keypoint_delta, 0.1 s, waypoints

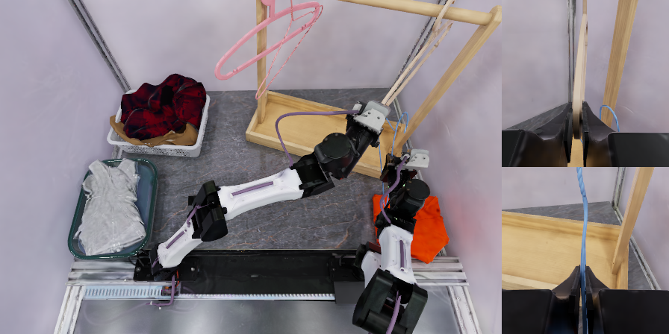R 397 773 459, 14 0 99, 99 0 -14, 4. L 287 550 459, 59 -30 75, 78 -3 -62, 7. Camera 967, -3 87 49, 100 4 0

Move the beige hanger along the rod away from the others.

R499499500507501500498501501 L511514500489500509500500499
